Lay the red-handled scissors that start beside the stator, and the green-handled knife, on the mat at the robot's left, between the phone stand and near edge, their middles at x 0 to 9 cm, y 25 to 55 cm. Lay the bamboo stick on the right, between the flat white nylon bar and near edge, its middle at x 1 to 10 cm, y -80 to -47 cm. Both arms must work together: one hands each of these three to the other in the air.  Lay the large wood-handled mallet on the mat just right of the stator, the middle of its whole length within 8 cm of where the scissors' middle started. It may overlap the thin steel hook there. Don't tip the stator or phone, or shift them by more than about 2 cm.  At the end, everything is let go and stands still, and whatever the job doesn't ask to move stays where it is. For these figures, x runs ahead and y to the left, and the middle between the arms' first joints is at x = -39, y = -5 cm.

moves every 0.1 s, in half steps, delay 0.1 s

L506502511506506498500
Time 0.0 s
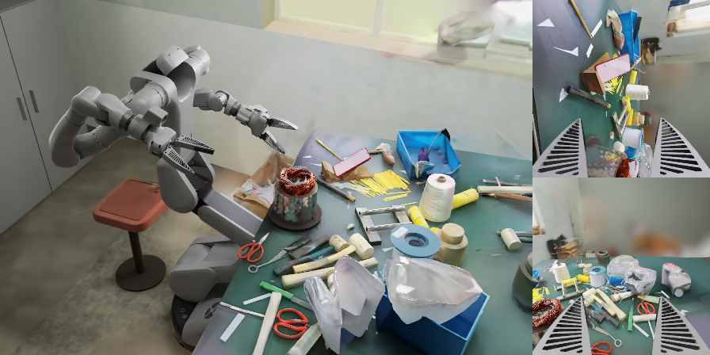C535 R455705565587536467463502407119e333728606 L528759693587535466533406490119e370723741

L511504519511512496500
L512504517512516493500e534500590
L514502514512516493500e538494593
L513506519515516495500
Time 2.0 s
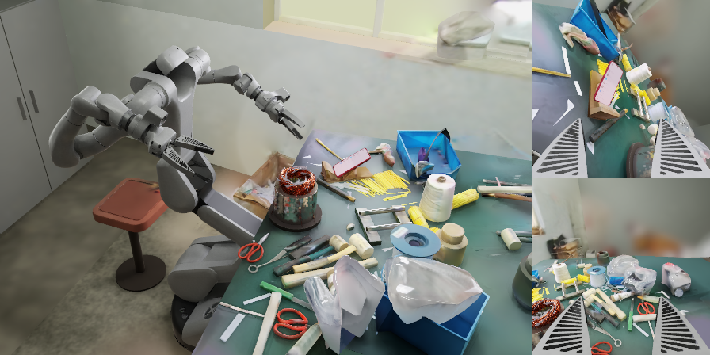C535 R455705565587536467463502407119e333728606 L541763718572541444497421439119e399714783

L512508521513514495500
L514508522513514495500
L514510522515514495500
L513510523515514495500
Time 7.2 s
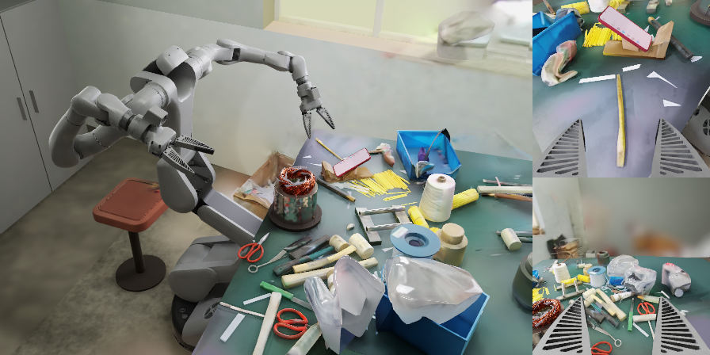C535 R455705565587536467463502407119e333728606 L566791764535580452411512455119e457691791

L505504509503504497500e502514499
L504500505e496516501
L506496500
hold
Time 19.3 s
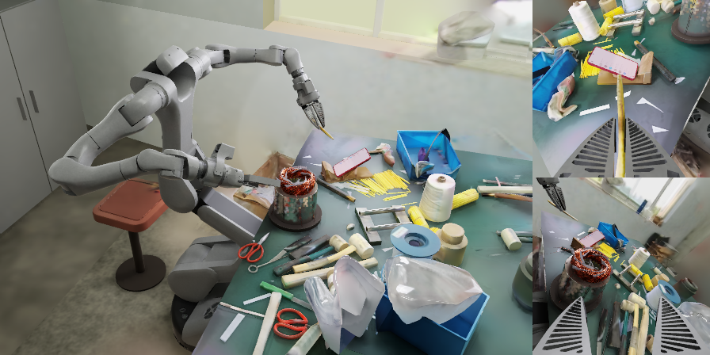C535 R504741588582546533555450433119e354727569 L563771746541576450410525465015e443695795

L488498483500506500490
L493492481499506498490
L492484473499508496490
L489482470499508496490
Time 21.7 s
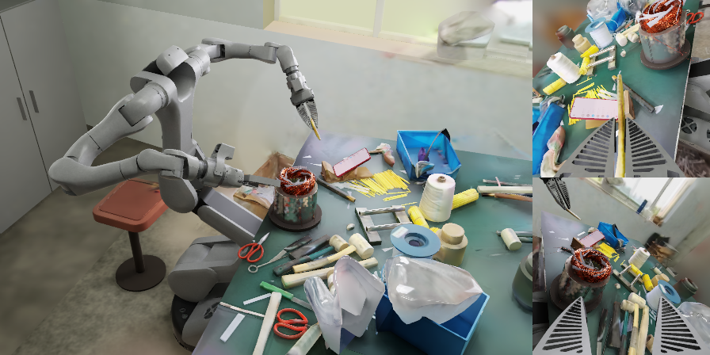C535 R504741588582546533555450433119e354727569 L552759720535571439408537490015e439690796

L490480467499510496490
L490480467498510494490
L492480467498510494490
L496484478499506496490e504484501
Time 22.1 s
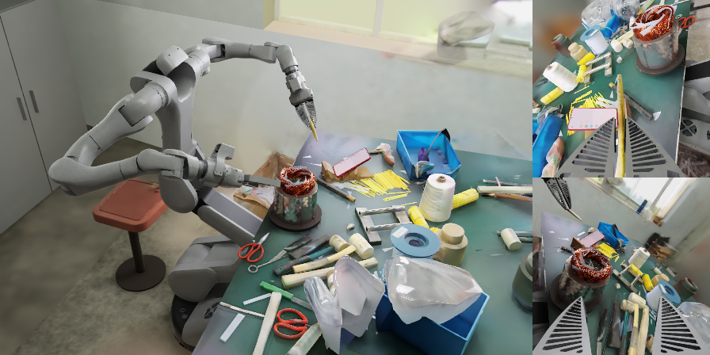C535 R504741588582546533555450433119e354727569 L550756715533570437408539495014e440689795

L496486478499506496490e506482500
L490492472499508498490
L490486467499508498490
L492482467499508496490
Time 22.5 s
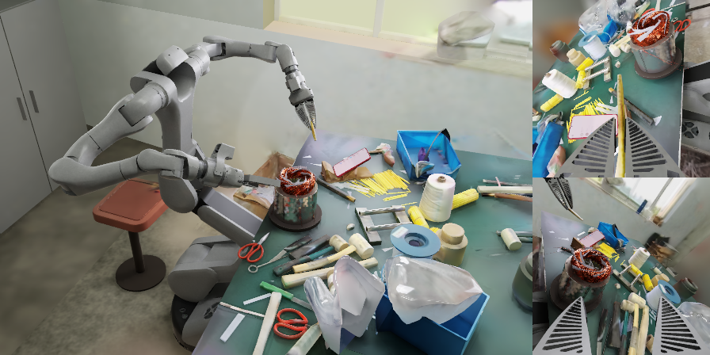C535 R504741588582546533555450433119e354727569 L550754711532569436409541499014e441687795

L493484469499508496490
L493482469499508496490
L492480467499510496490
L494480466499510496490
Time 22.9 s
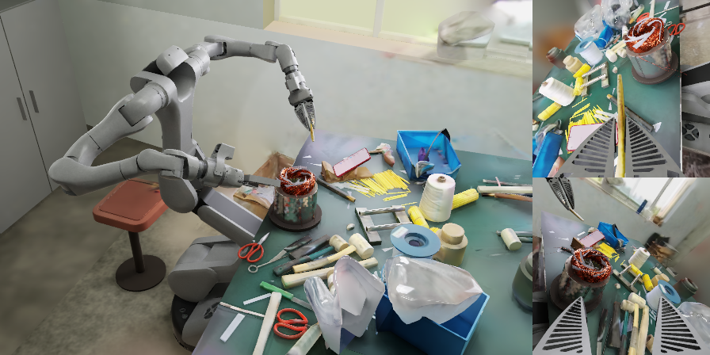C535 R504741588582546533555450433119e354727569 L548752706530569434409542503014e443686795

L496484476499506496490
L496486476499506496490
L496484472499508496490
L494482466499508496490
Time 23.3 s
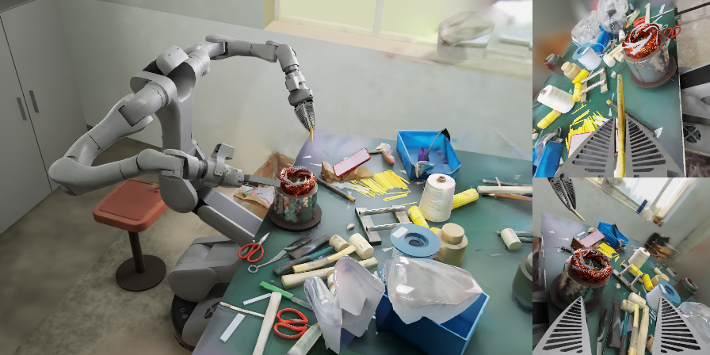C535 R504741588582546533555450433119e354727569 L548750701528569433410544507014e444686795

L493482464499508496490
L494484466499508498490
L495484468499508498490
L493484469499508498490
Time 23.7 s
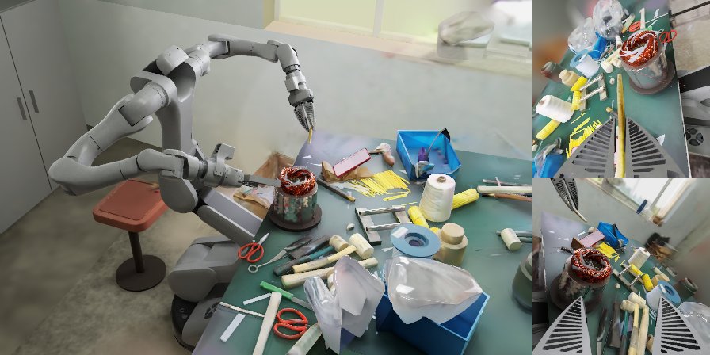C535 R504741588582546533555450433119e354727569 L546748696526568432412545511014e447685794

L492484467499510496490
L496488478499506498490
L496488478499506498490
L496488472499506498490
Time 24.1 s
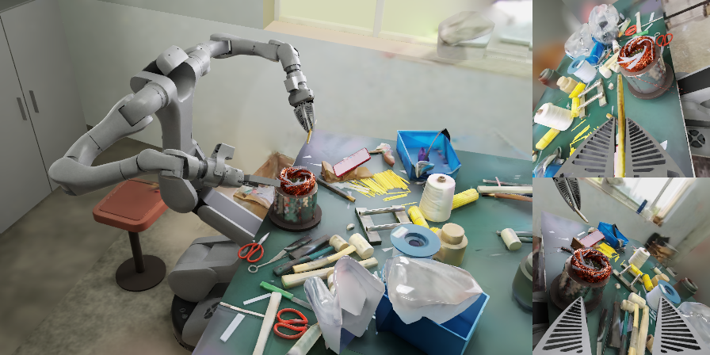C535 R504741588582546533555450433119e354727569 L546746691524568431413547515014e450684793

L495486468499508498490
L494486466499508498490
L494486466499508498490
L495488468499508498490
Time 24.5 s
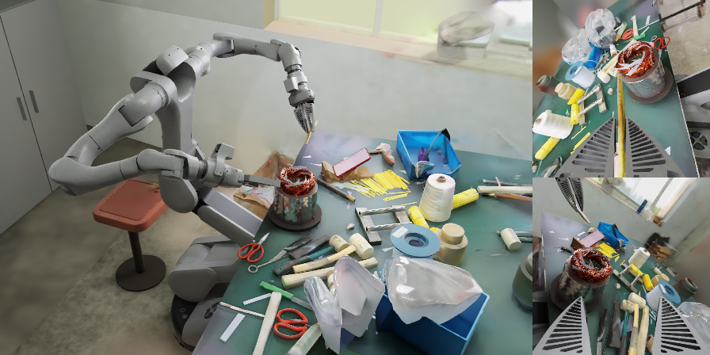C535 R504741588582546533555450433119e354727569 L545744685522568430414548520014e453682792

L497488467499508498490
L497486467499508496490e521504493
L496490478499506498490e511508496
L501482478499506496490
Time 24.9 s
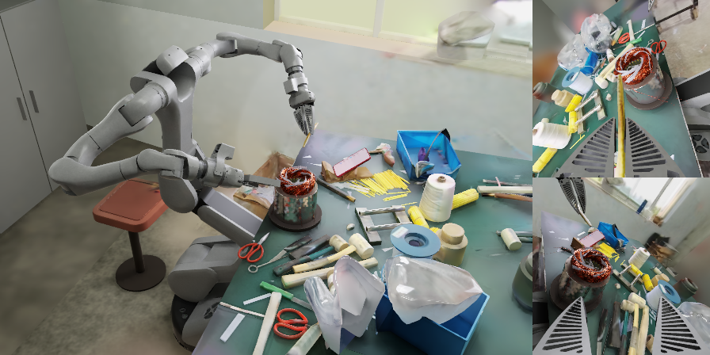C535 R504741588582546533555450433119e354727569 L544743680519568429416549524014e457682791

L499488475499506498490
L497488469499508498490
L497488467499508498490
L497488467499508498490
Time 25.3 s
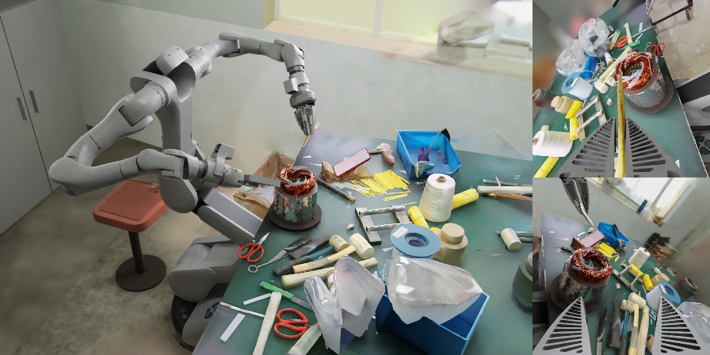C535 R504741588582546533555450433119e354727569 L543741675517568429418549528014e460680789

L495490468499508498490
L495490468499508498490
L496488465499508498490
L498490477499506498490
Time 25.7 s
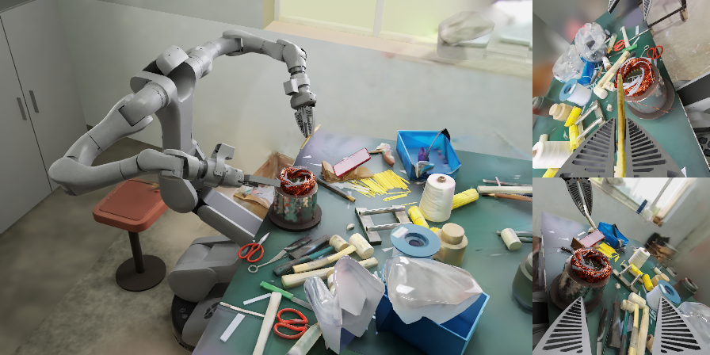C535 R504741588582546533555450433119e354727569 L543740670514568428420550532014e464679787

L496492478500506500490
L494494472500508500490
L505472466498508494490
L512454462497508491490
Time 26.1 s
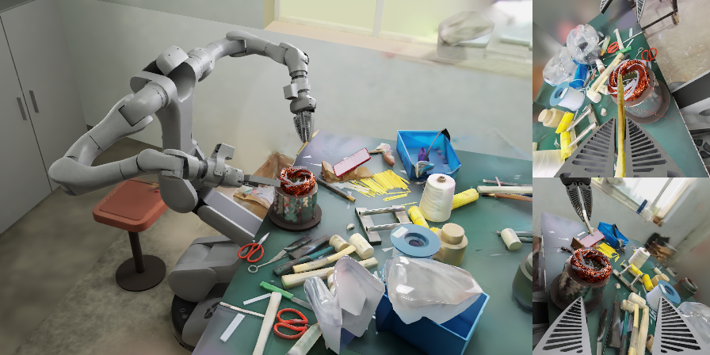C535 R504741588582546533555450433119e354727569 L540744666509570429420548537014e469680785

L510456462497508491490
L511452464497508491490
L507462466497508492490
L509460465497508492490
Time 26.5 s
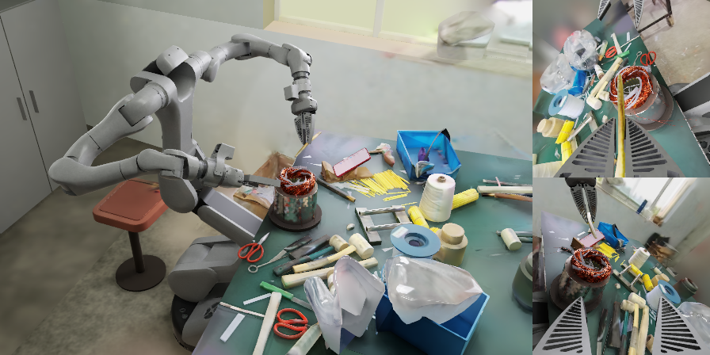C535 R504741588582546533555450433119e354727569 L540742660506570428423549541014e474682783

L508464476497504492490e518520496
L510460475497504492490e518530496
L498486471497506499490
L502474465496508495490
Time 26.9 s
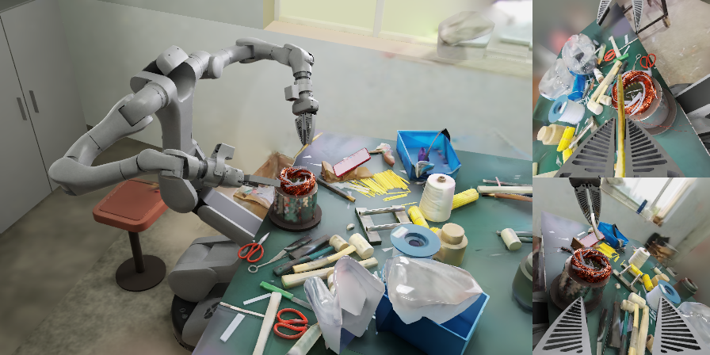C535 R504741588582546533555450433119e354727569 L540740655504569428425550544014e479687781

L500480466499508496490e534548481
L500482466499506496490e535546479
L497484463497508499490
L496490465498508501490
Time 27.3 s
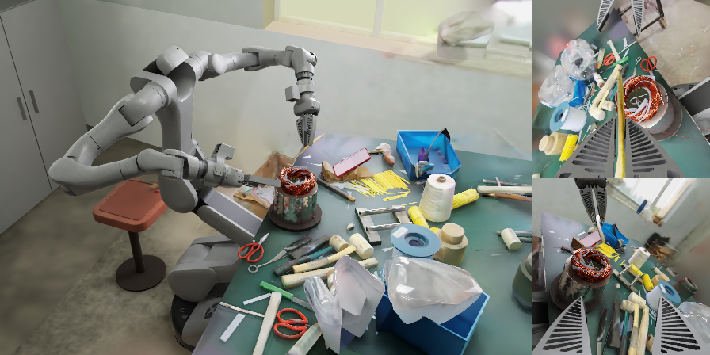C535 R504741588582546533555450433119e354727569 L539739649500570429428550549014e486694777

L503486467497506499490
L502488482
L502492482499504498490e516488490
L500498477500506500490e522488484
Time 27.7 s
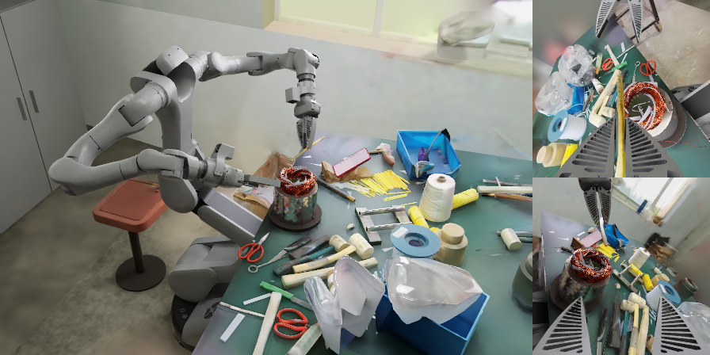C535 R504741588582546533555450433119e354727569 L538739644497570429430550551014e491696773

L502486471499506498490
L499488468499508498490
L499492468500508500490
L499494468500506500490e525484480
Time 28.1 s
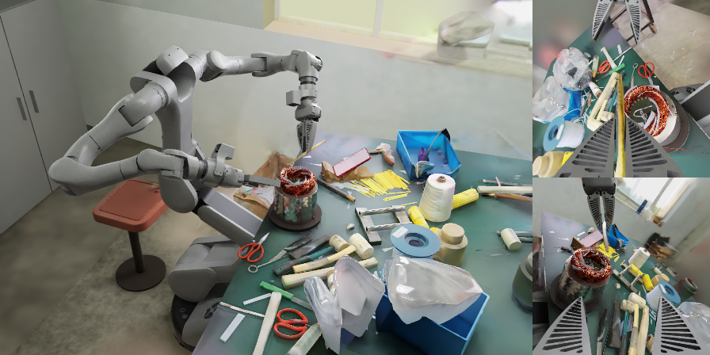C535 R504741588582546533555450433119e354727569 L538739638494571430433549555014e496696769

L499494468497506499490e522474484
L505484473497506497490
L505488483
L497494480500504500490
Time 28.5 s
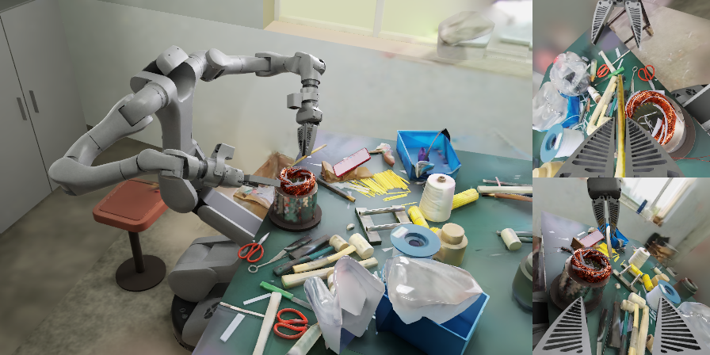C535 R504741588582546533555450433119e354727569 L537738633491570429435550557014e500694766

L493498475500506500490e517480483
L494496470500506500490e519474482
L501484474499504496490
L495488470497506499490
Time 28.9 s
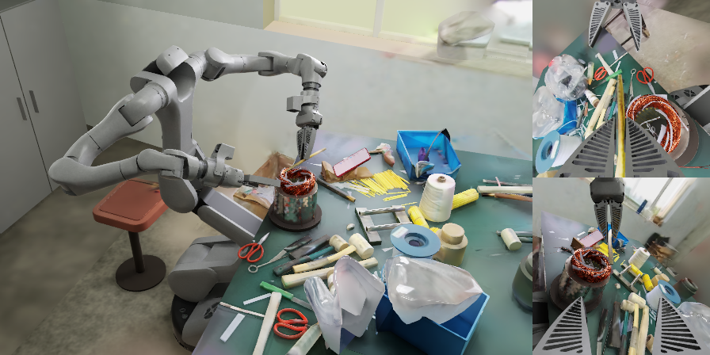C535 R504741588582546533555450433119e354727569 L535739628488571431437549561014e504692762

L495498470500506500490
L494498470500506500490e519482476
L491496469500506500490e518476479
L494484472
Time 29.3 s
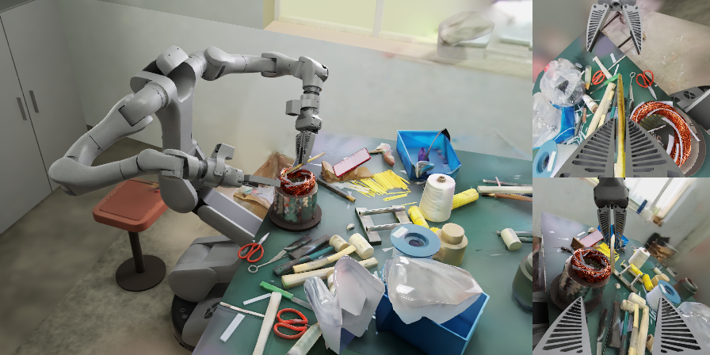C535 R504741588582546533555450433119e354727569 L534740623485572432439548564014e507691757

L488490472497504499490
L486498473
L486500473500502500490e511484483
L484498474500504500490e511478483
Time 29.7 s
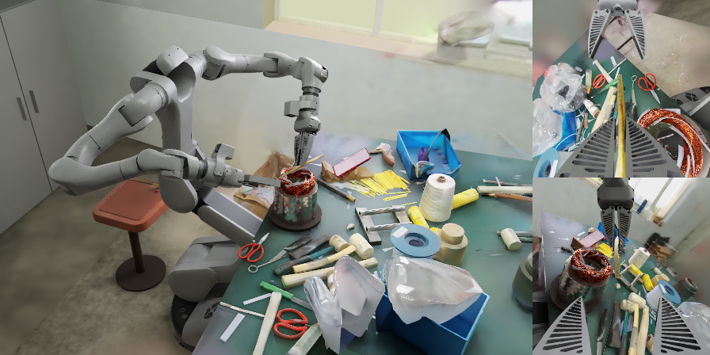C535 R504741588582546533555450433119e354727569 L531741617484572432441548565014e509689754

L486488473
L485492471
L484498472499502503490
L480500475
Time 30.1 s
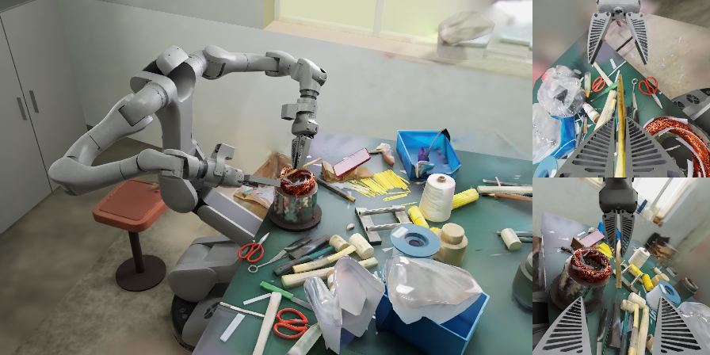C535 R504741588582546533555450433119e354727569 L527740612482571432442548566014e511687751

L482500479e508482487
L480500480e507480489
L484490478499502498490
L479496478
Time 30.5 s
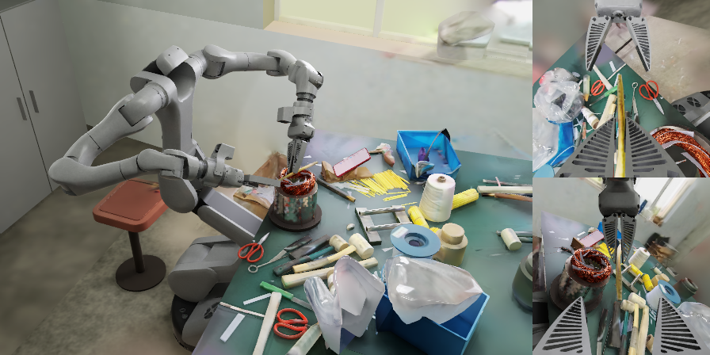C535 R504741588582546533555450433119e354727569 L524740608482572433442548566014e513686748

L480498480
L483500483
L484500485
L484500485
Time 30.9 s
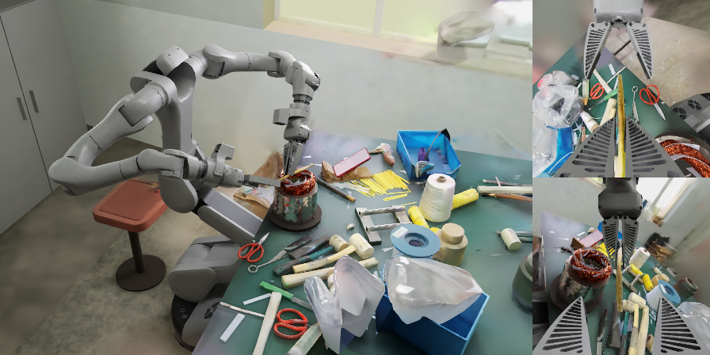C535 R504741588582546533555450433119e354727569 L520740605481572433443548567014e514685745

L490500489e504486494
L490498491e502486495
L492492490
L490496489
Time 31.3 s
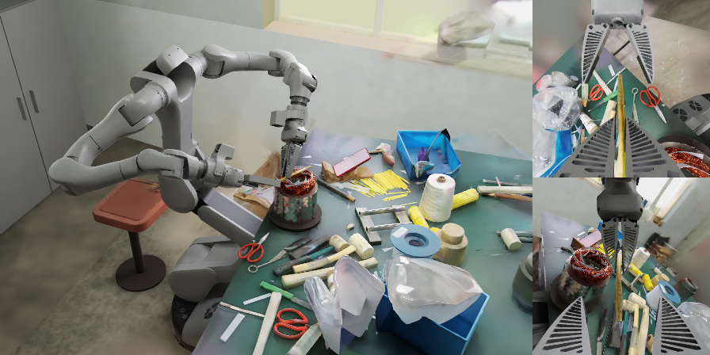C535 R504741588582546533555450433119e354727569 L518741603482572433443548567014e515684744

L488498490
L488498491
L489498493
L491498493
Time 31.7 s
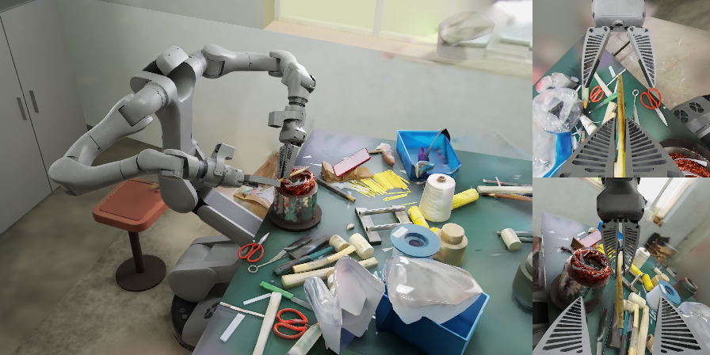C535 R504741588582546533555450433119e354727569 L517741601482572433443548567014e515684743

L490500491
L490500491
L489500493
L491498493
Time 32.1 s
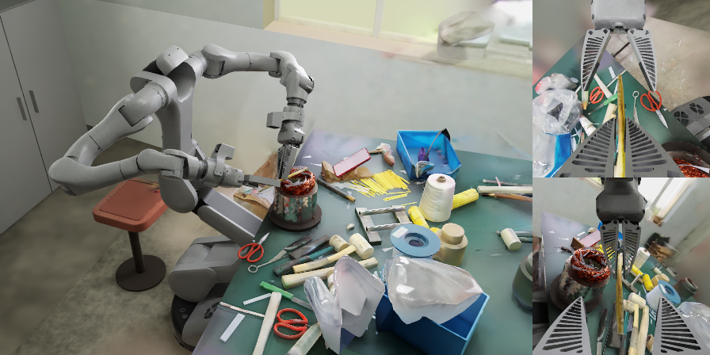C535 R504741588582546533555450433119e354727569 L515741600482572433443548567014e515684742

L491498493
L490500491
L491500493
L494498496
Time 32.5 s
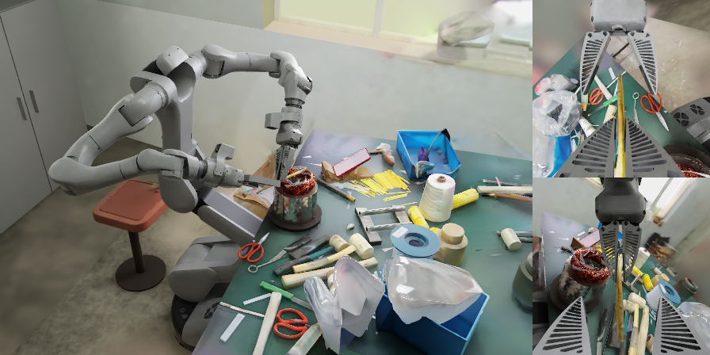C535 R504741588582546533555450433119e354727569 L514741598482572433443548567014e516685741

L497498497
hold
hold
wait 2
R500500500500500500460
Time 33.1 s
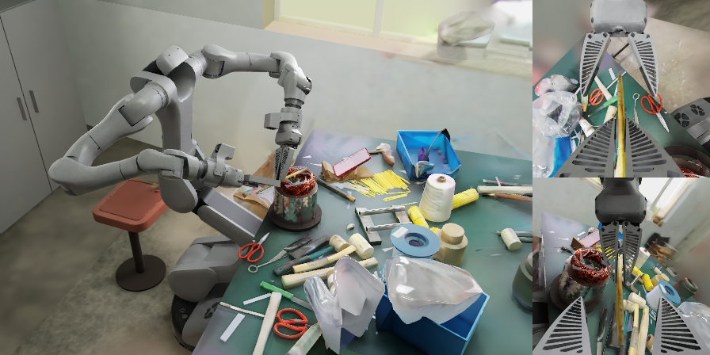C535 R504741588582546533555450433119e354727569 L514741598482572433443548567014e516685740

R500500500500500500460
R500500500500500500460
R500500500500500500460
R500500500500500500460
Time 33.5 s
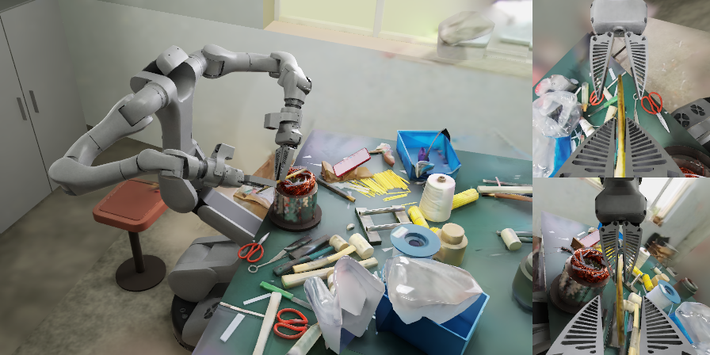C535 R504741588582546533555450433042e354727569 L514741598482571433443548566014e516685740

R500500500500500500460
R500500500500500500473
R500500500500500500488
R500500500500500500488
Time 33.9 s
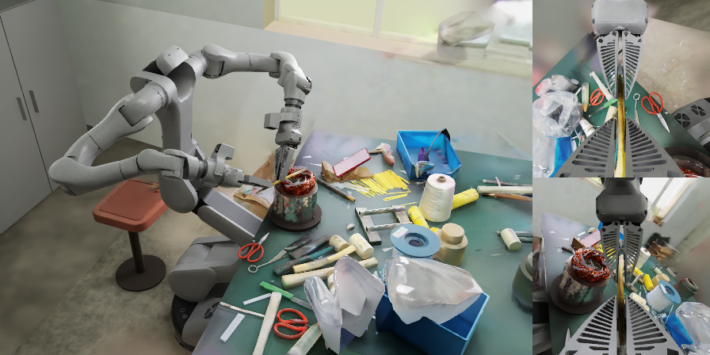C535 R504741588582546534555450433012e354727569 L514741598482571432443548566014e516685740

R500500500500500500488
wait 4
L498500501500500500531
L498500501500500500531
L500500500500500500524
L504500499500500500505
hold
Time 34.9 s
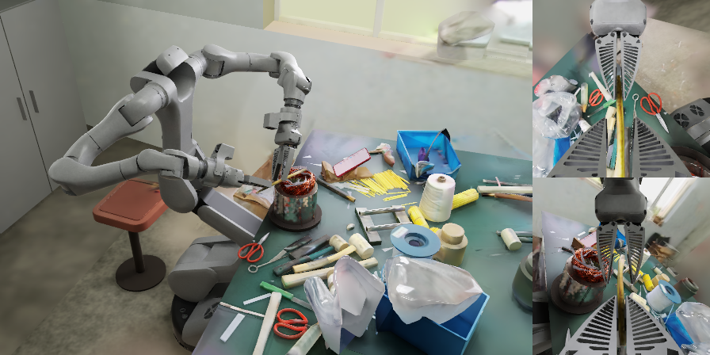C535 R504741588582546534555450433012e354727569 L513741598481572433443548567043e516685740

hold
hold
L503490508
L504480516499500503500
L505474519498500505500
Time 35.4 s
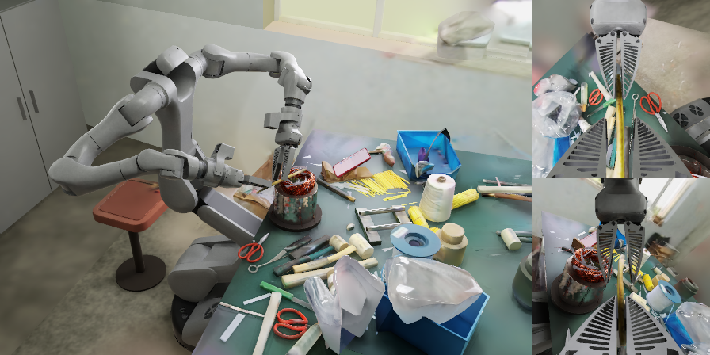C535 R504741588582546534555450433012e354727569 L513739599481571433442547567043e515684742

L505476519498500505500
L507478521
L507478521499498504500
L505480515
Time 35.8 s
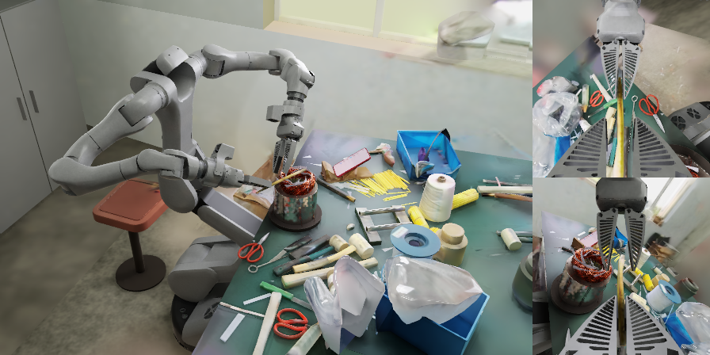C535 R504741588582546534555450433012e354727569 L514735603478570432440546566043e514683745

L508482516498500507500
L512482521495500510500
L517484524496498512500
L517486524498498513500e492490518
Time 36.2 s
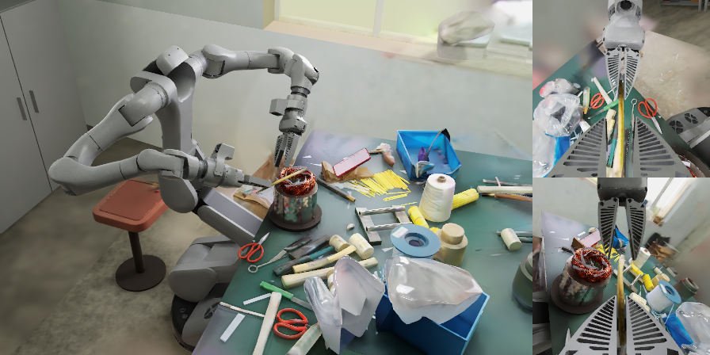C535 R504741588582546534555450433012e354727569 L515731607474567431438543565043e513682748

L516484522498498511500e493486515
L516486515498498507500
L509496507
L503500503
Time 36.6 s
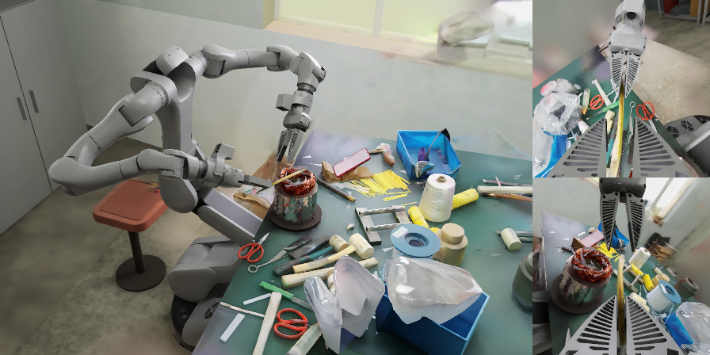C535 R504741588582546534555450433012e354727569 L517729610470565430435540564043e512681750

hold
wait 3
R505496490502504499490e503502501
R517488460504514494490e501512508
R529476415507528489490e500524519
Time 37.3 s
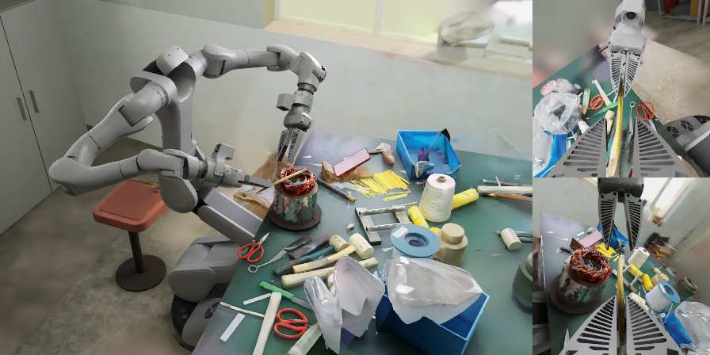C535 R505740585584544531551450431012e354728570 L517729610470565430435540564043e512681750

R533468373509540484490e503538531
R530464334512552479490e508548540
R517464300515562476490e513558548
R496472276518570474490e522564556
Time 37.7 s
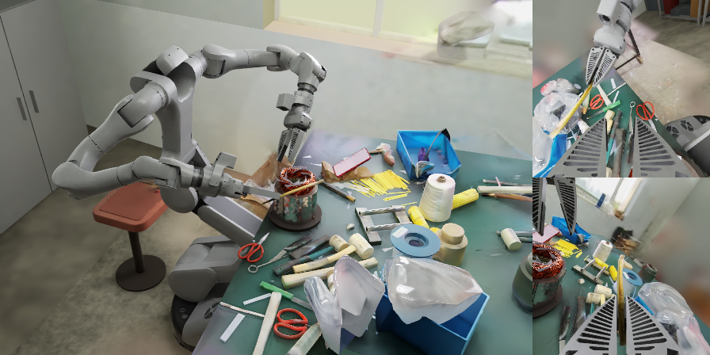C535 R511733553596529501516451415012e356737577 L517729610470565430435540564043e512681750

R468488263523574475490e535570562
R439512265525576476490e546572569
R414540278528578477490e558570573
R396572306532576482490e568566576
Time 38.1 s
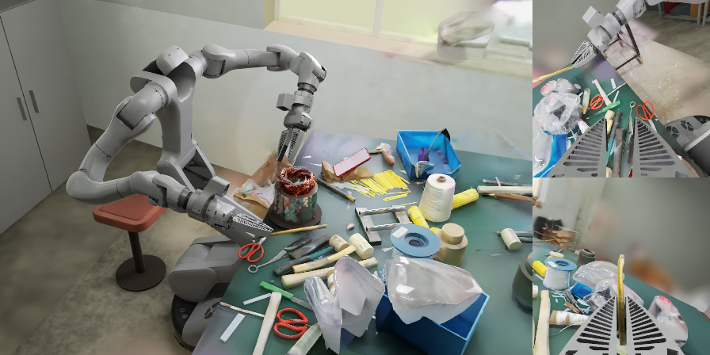C535 R500734505587517453460467415012e364750590 L517729610470565430435540564043e512681750

R387602341535574485490e578560574
R392624382536568489490e584550574
R400642423536562493490e590542572
R416648462535554496490e591532569
